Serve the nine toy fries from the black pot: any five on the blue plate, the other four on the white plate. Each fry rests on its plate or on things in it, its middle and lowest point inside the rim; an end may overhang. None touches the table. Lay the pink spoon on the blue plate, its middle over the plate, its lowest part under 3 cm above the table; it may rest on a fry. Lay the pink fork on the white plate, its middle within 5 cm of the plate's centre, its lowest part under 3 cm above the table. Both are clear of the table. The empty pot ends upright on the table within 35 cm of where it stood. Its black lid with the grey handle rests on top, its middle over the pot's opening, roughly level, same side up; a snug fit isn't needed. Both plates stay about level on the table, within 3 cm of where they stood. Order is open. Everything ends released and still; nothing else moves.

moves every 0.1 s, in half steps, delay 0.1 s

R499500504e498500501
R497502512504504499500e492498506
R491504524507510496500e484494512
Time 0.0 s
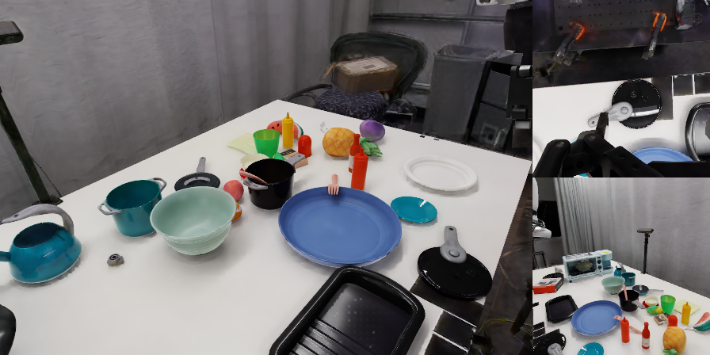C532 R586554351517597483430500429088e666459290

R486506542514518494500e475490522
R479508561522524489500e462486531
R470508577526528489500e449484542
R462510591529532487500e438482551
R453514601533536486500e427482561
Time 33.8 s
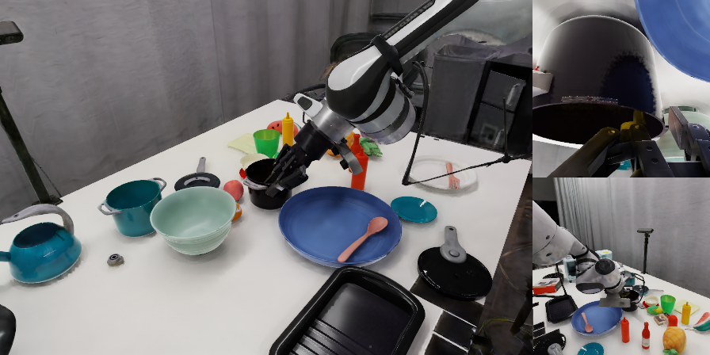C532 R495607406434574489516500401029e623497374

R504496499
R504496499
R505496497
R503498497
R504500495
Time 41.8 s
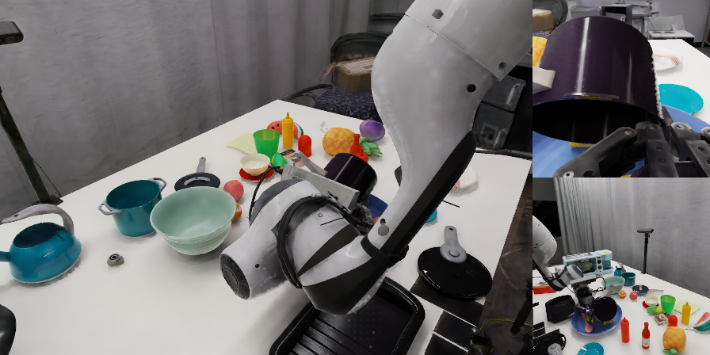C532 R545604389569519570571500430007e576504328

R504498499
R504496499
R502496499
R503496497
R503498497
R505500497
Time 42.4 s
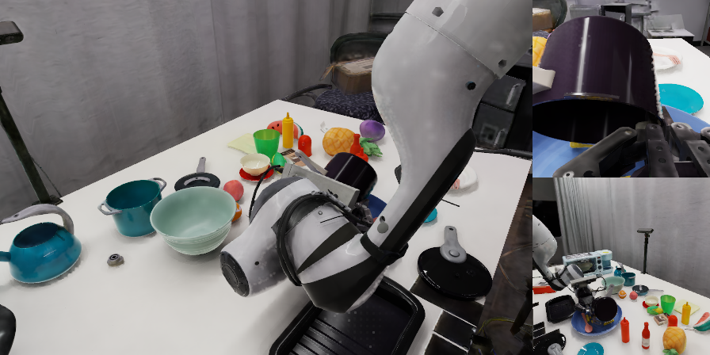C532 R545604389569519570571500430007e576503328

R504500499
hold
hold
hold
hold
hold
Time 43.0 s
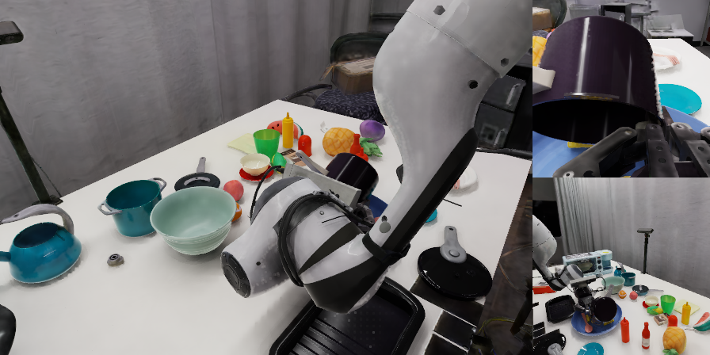C532 R546604389569519570571500430007e577502328

R505488505489502511494
R509478511477502523494
R515464514468500533494
R520452516463500537494
R525450515459498536494
R528452512459496536494
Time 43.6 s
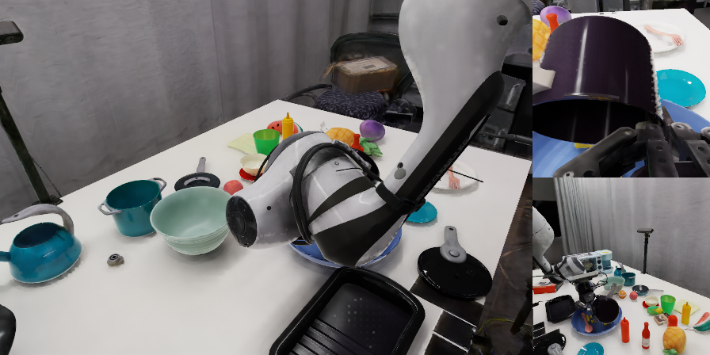C532 R546602392565541564569502428007e585491332

R522458510459496536494
R516464509459498536494
R501468511461502535494
R486470513463504535494
R468474516463508535494
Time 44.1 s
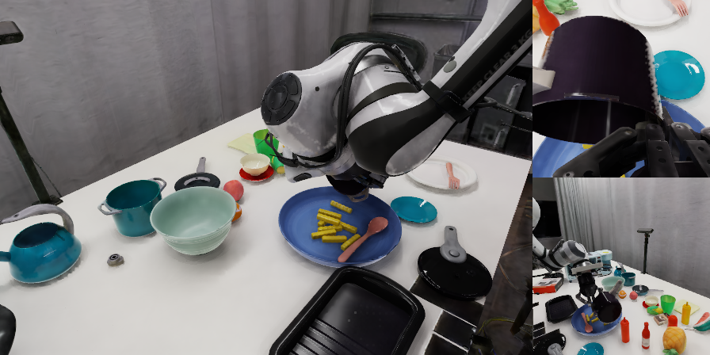C532 R548595395552571548567502426007e603474334

R458478517465510536494
R447482518465512536494
R438482522467514536494
R429486524468514539494
R425490525470514539494
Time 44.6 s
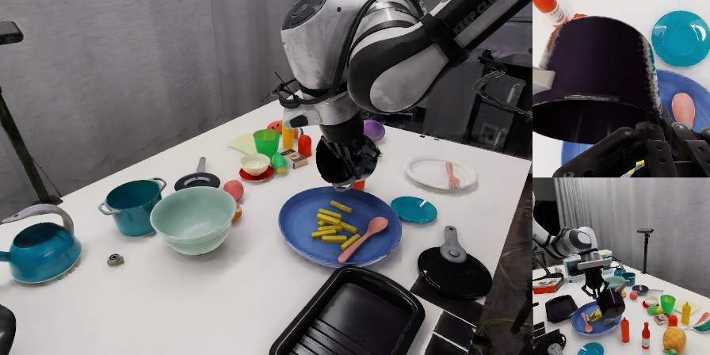C532 R542591397537589528559501419007e611470336

R421496523472516540494
R419500523472516540494
R412506523474516541494
R409512522474516541494
R407518522476516541494
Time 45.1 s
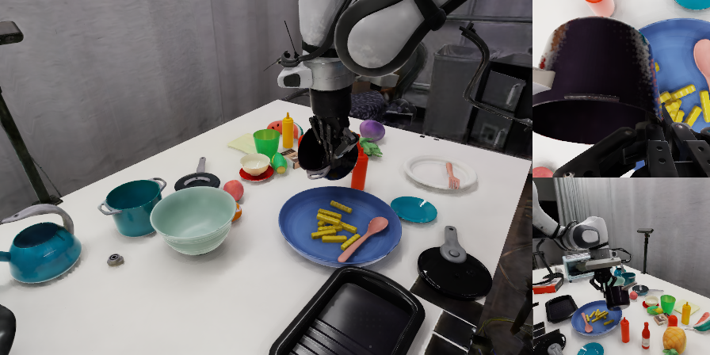C532 R529588401510599507544502410007e615470341

R405520521477516544494
R405524521479516546494
R407524522479516546494
R409526520481514547494
R410528516483514547494
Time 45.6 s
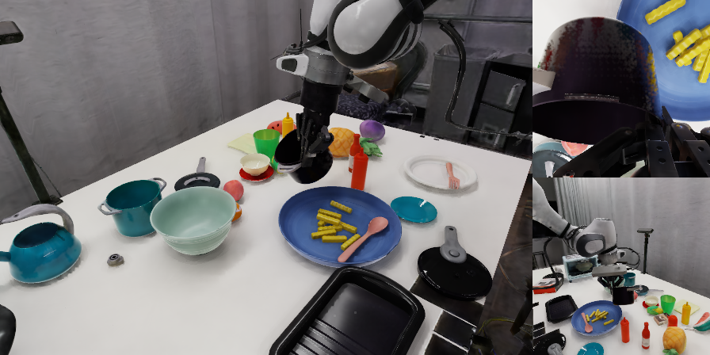C532 R516590403483599496530501405007e616473347

R413530513486512550494
R418532510486510550494
R427530509488508551494
R431524510489508553494
R446528508491504545494
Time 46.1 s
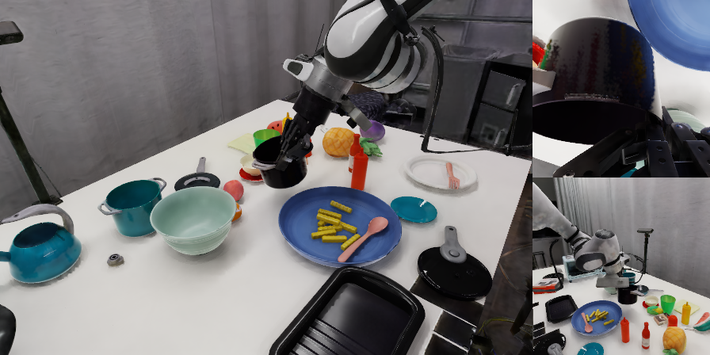C532 R502592406453588492518500402007e618479356

R459536505494500538494
R472544503497496526494
R477546502498496516494
R479542500499496510494
R478528498500494506494
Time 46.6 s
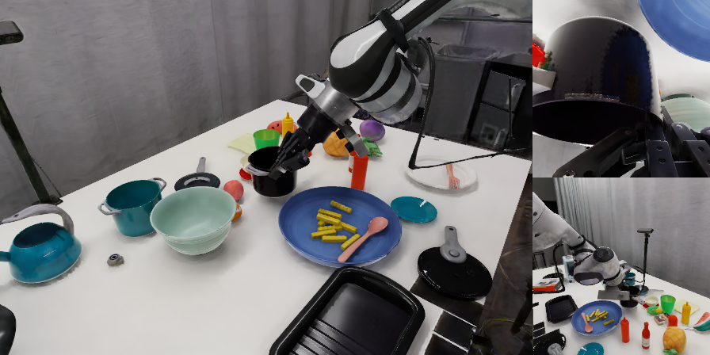C532 R498599407436576491513499401007e624489368

R477522500500494506494
R479520502500494506494
R478522504503494505494
R478524504503494505494
R478526504501494504494
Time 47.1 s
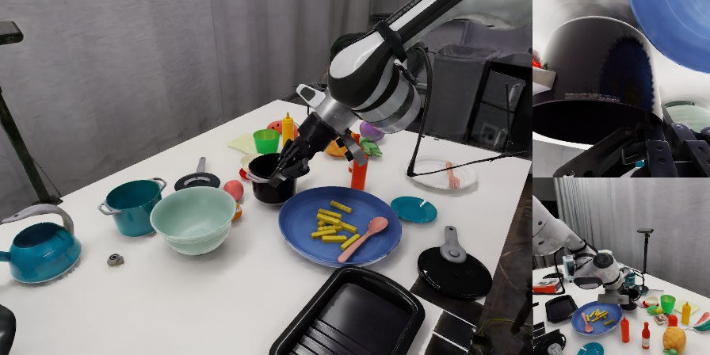C532 R498603406435576491513499401007e623492371

R478524504501494504494
R478520506503494505494
R477514508503494505494
R477512508503494505494
R478508506503494505494
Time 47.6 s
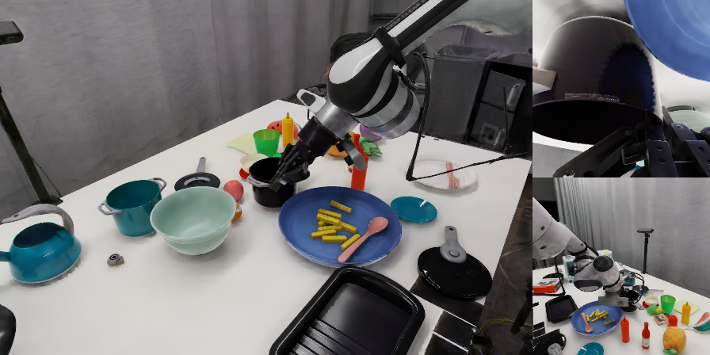C532 R498605406435575490513499401006e623494372

R478508506503494505494
R480508505501496502494
R485506502
R491504502e498512506
Re503506505
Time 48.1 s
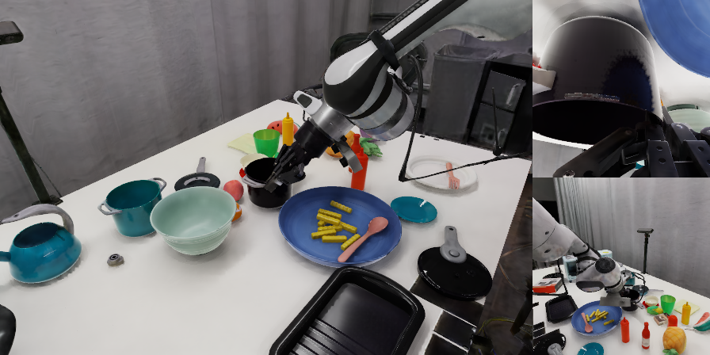C532 R495606406434574490515500401006e622496373

R504502501
R506500500
R508498500
R508500500
R507500498
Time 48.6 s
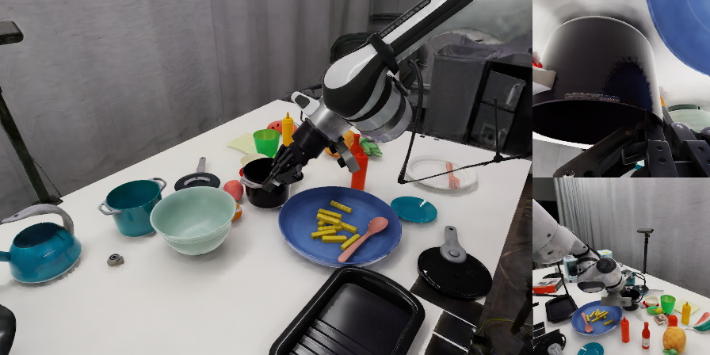C532 R494606407434574490515500401006e622497373

R507500496
R505500495
R504500493
R504500495
R504500495
R504500495
R504500495
R504500495
R504500495
R504498495
R503498497
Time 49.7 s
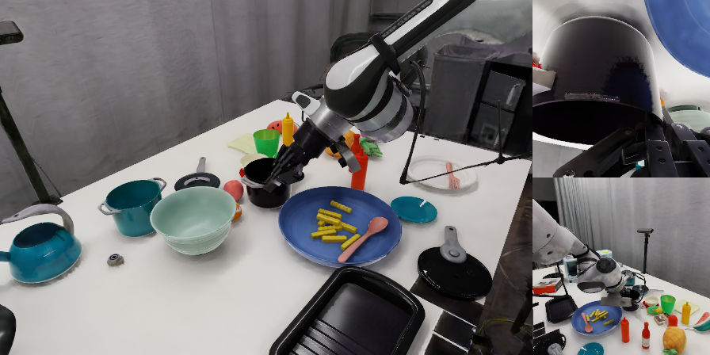C532 R495606407434574490515500401007e623497374

hold
hold
hold
hold
hold
R499498502499500502540
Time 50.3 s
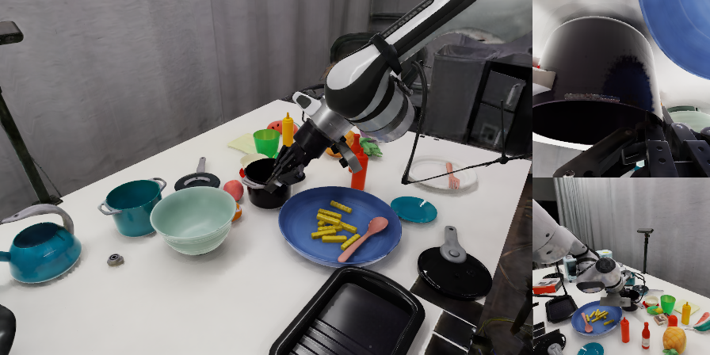C532 R495606406434575490515500401007e623496373

R499498502499500502540
R499450502500496500540
R500404500501494498540
R524384488503484490537
R552384477505478483528
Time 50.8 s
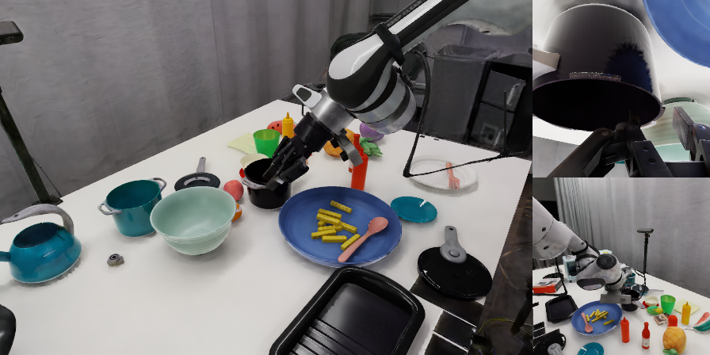C532 R495600406434574487518499402041e625493372

R578424466508474479518
R596464461510474478509
R583494465509478482500
R581514464511476482500e532464474
R579518464511472484500e529472477
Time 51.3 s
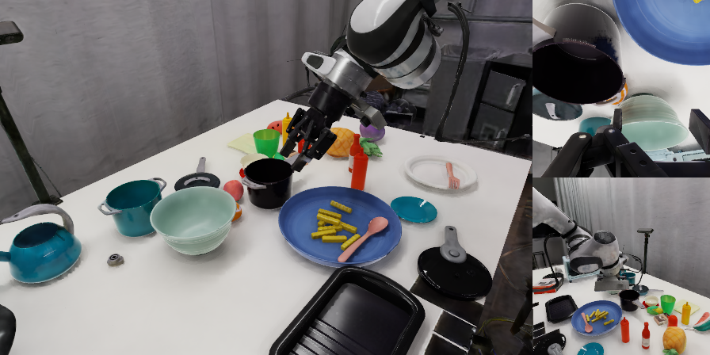C532 R508588400446582480531498405065e631479362

R564514470510476488500
R566512471511474489500
R571510470514472487500
R559506473513474489500
R564506472513474489500
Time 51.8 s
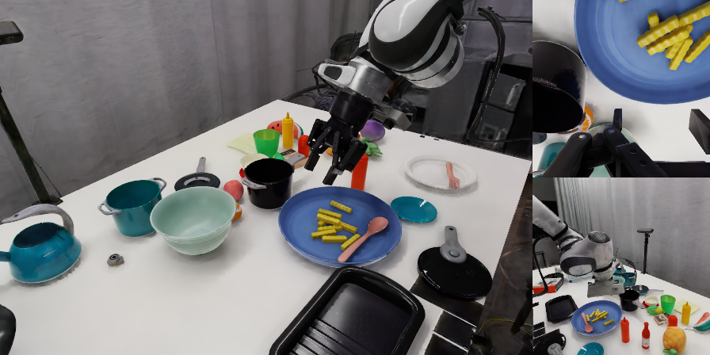C532 R522593393458587476544497410065e635474358

R569506469515472490500
R559504475515474492500
R565506475515472490500
R568506473517470490500
R556502478515474492500
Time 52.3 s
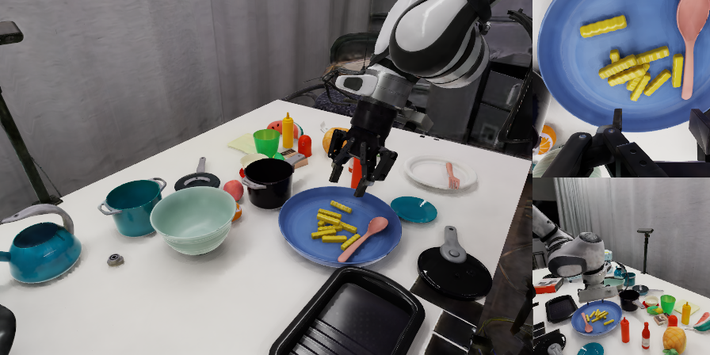C532 R535597387469592475556497417065e637469352

R561504476517472490500
R565504475519470491500
R555502480517472492500e507474452
R560502477519470493500e505472445
R564504479519468491500
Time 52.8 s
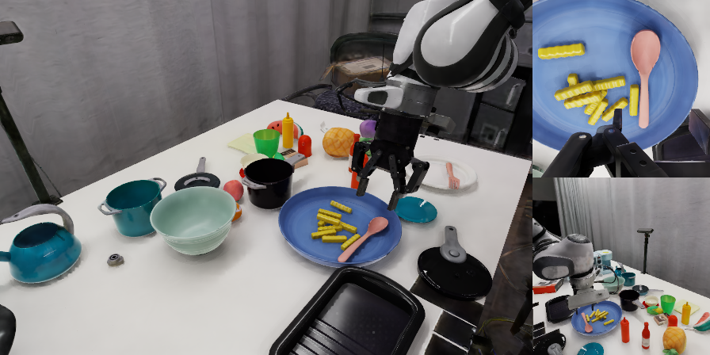C532 R549600380480595477567496426065e638465344

R552502484518472495500
R557504483521472493500
R559504481522470494500
R547500486521472498500
R549502487524472496500
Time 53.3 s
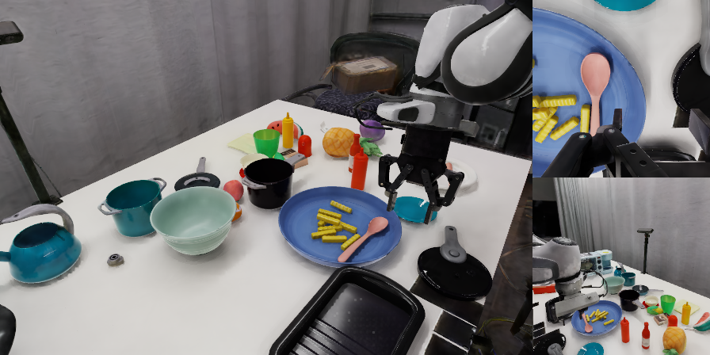C532 R563604373490597479577495437065e638460334

R553506490528470497500
R542504497528472497500
R550510499530470496500
R550514499532468497500
R535512501527470499500
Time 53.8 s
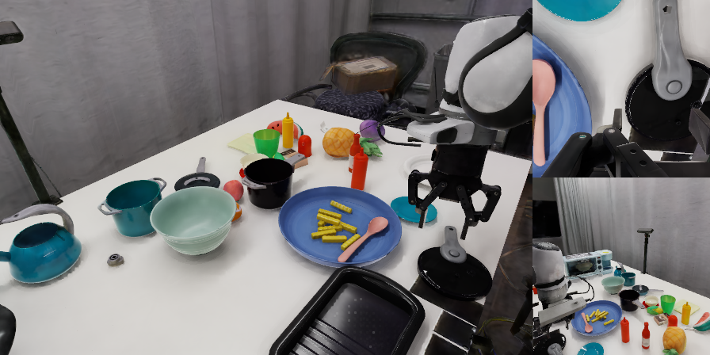C532 R576608366497599485585494447065e630458316

R519522505525474501500
R503528511522476504500
R489532511517478507500
R476532506512482510500
R457518505506488516500
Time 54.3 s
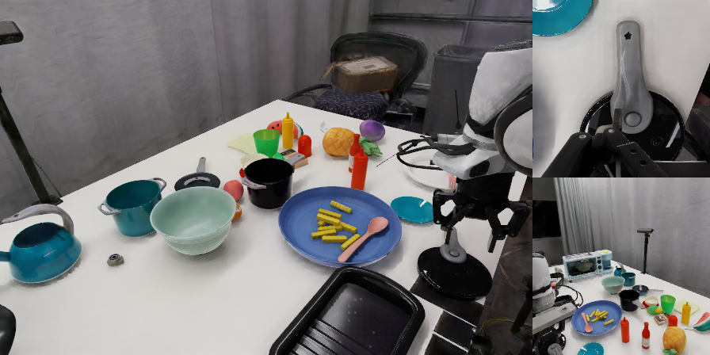C532 R587614365507600497590493458065e626458310

R443502509503490518500e495504526
R444492515506490516500
R444486522508490515500
R447486518506492514500
R450494517507492512500
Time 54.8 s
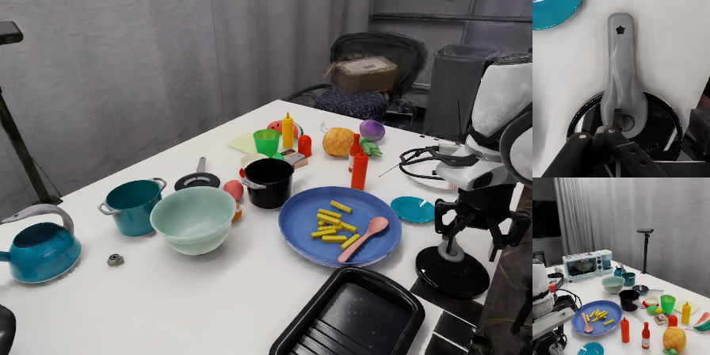C532 R588618364505600497591494459065e625459316

R452500516507492512500
R456504515508490508500
R461508514509488505500
R500500500500500500500
hold
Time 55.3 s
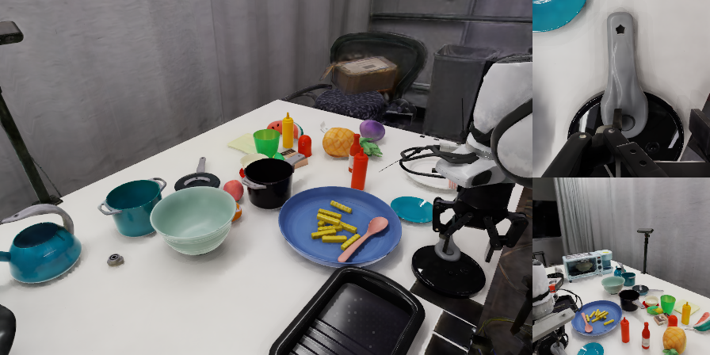C532 R587618364502600496590497457065e625459316

R500498500
R500496500
R500494500
R496492499
R492492498
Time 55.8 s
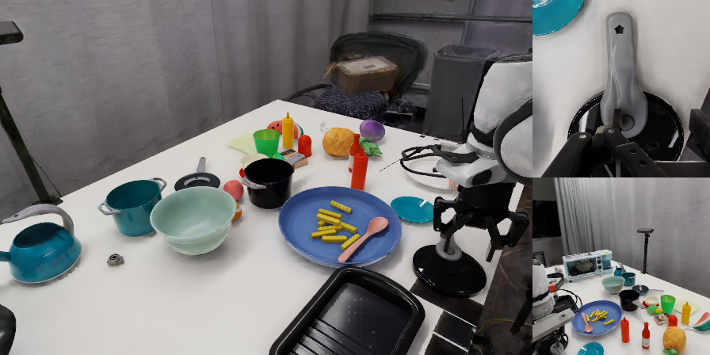C532 R588618364503600496590496456065e625459317

R488490497
R484490498
R480490497498496506500e521496512
R476490497498496506500
R473490499500496506500
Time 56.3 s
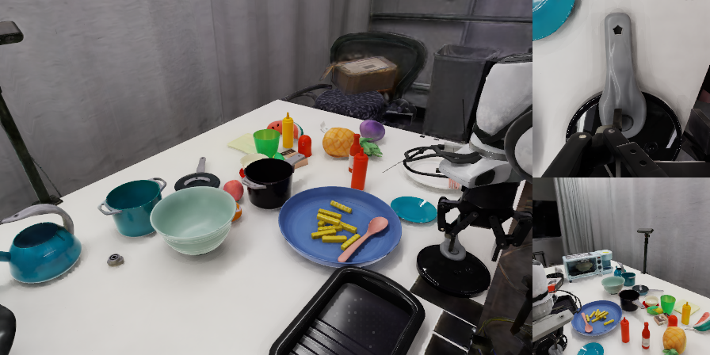C532 R590618364505600496589494455065e627458317

R473490499500496506500
R471490498500496506500
R471490498500494506500
R471490500500494506500
R471490500500494508500
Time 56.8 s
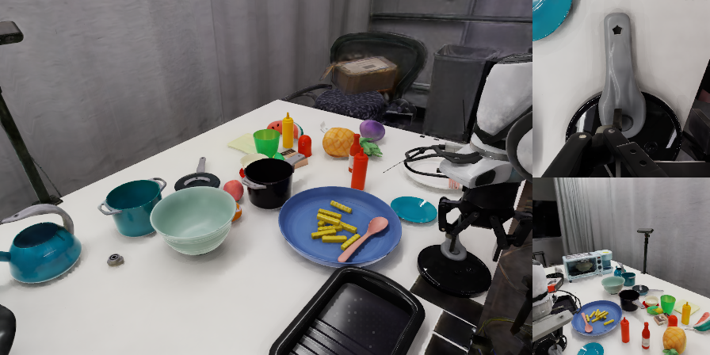C532 R590618364505600496589494455065e628458318

R468478502500494508500
R466466503502492509500
R460450503501492513500e647496576
R450434507501494519500e667498572
R434420513501494525500
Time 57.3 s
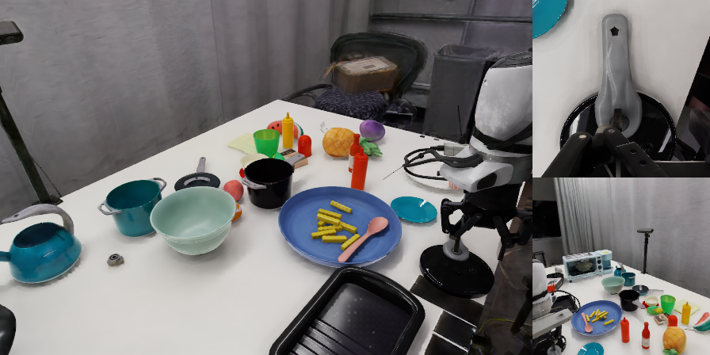C532 R593617364511599498590489458065e634458322

R417408522503494528500
R409406527503494528500
R410406533506492524500
R420422534507494521500
R433438533507494519500e559510510
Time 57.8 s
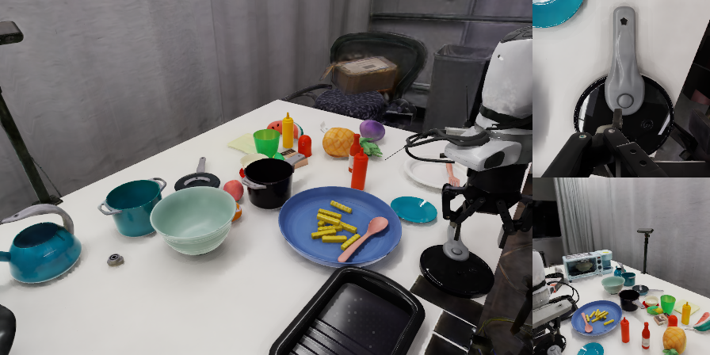C532 R589609363505600496591494460065e654458327

R442452529508496517500e543508510
R446458529508496517500
R448462529506496516500
R448462529506496516500
R456468525504498514500
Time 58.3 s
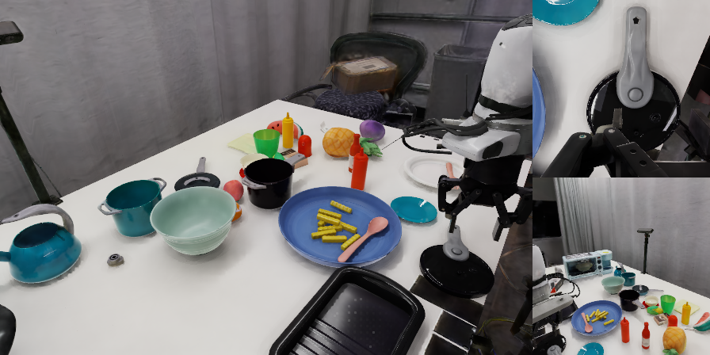C532 R586605364503600498592497461065e659459328

R467478516504498509500
R482490505
R492498500
hold
R500504500
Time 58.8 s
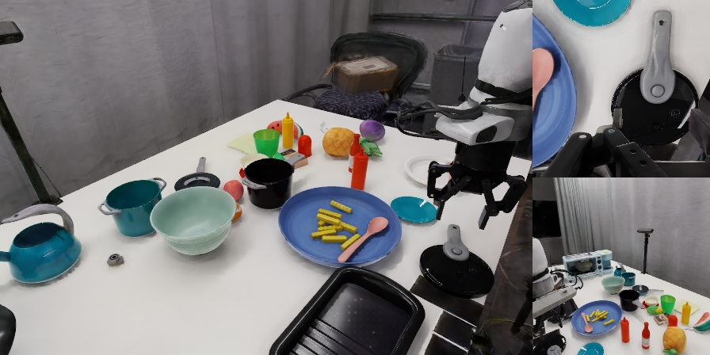C532 R581601367497600500592502462065e662459329

R502504501
R503504503
R503504503
R501504502
hold
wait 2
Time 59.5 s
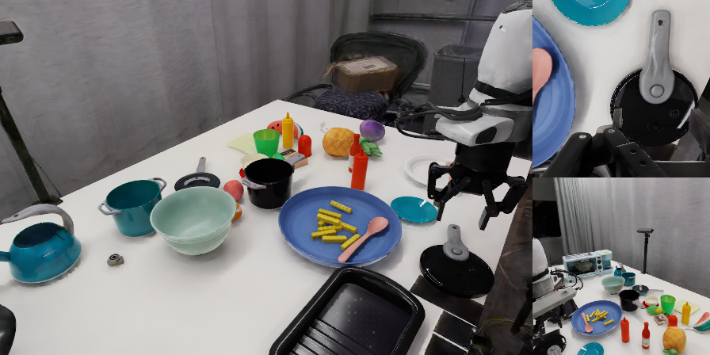C532 R581602367498600499592502462065e661459329

hold
hold
hold
hold
hold
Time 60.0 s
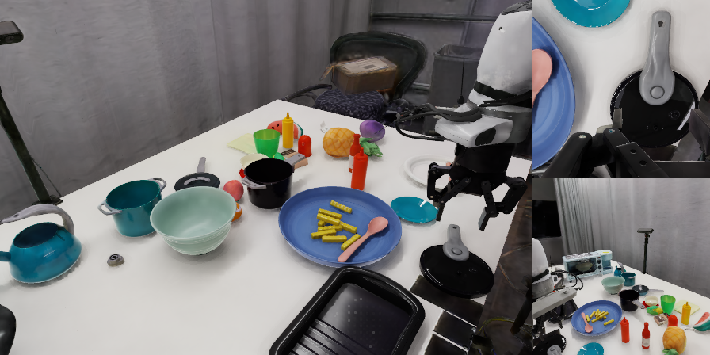C532 R581602367498600500592502462065e660459329

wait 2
Re502500501
R500500500498500499500e501502504
R500502500497500497500e497502510
R499506502493500496500e493504517
R501508502491500493500e488504521
R505510505489500489500e482506526
R507512506485500486500e475506528
R509512507484498483500e470508531
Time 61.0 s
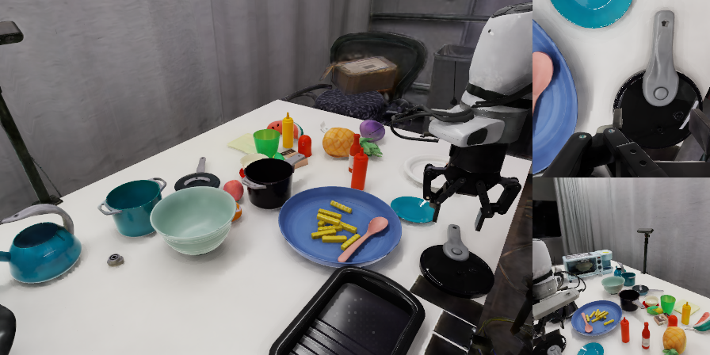C532 R580603368500600497592499460065e659460332

R509514507483498481500e464508531
R510514507483496479500e460508530
R512512510481496478500e455508529
R514510510482496476500e449508525
R516508511482496476500e447508520
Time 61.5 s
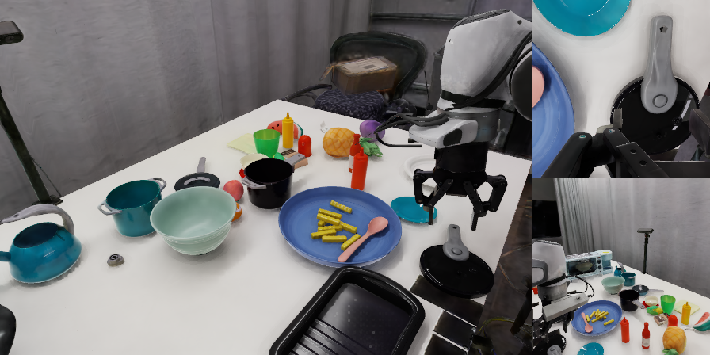C532 R580606370509599488591487460065e652461338

R516504511482496476500e442508515
R516498511482496476500e439506510
R515492513482496474500e439506504
R513484512482496474500e438504499
R509476511482496476500e440504493
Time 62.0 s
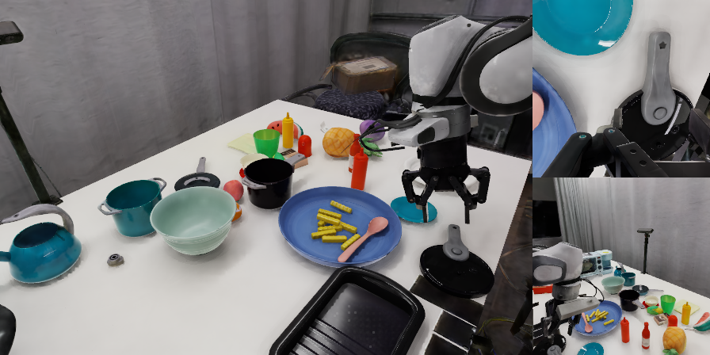C532 R580607375521596481588473460065e642463342

R506468508483496479500e443502488
R502462507483496481500e447502483
R501456502484496483500e452500480
R498452499483496485500e455500477
R495450495483496487500e461500477
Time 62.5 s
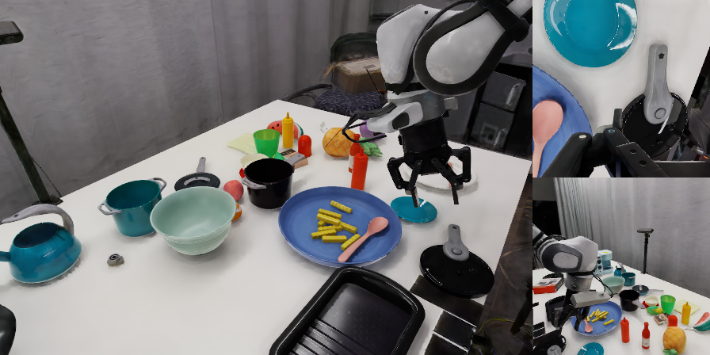C532 R577601381530593478585463461065e632464339

R493448490482496489500e465500478
R491448487482496491500e468500481
R492450483482496491500e474502482
R493452481481494493500e475502485
R494458478483494493500e479502486
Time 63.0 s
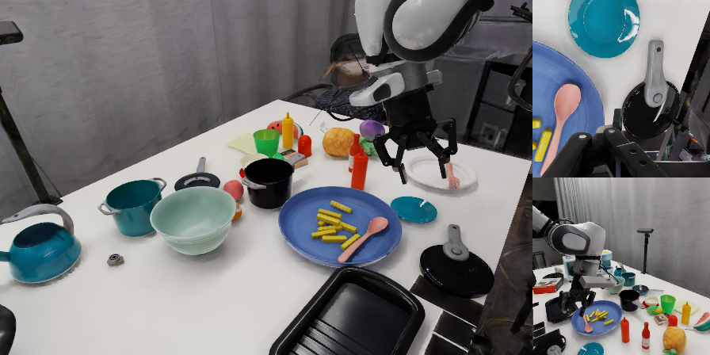C532 R570589385533592477584461463065e625463334

R496464476483496495500e482502489
R503470474483496495500e486502492
R508478473483496495500e487502496
R513488475483498493500e488504499
R520498474483498493500e489504503
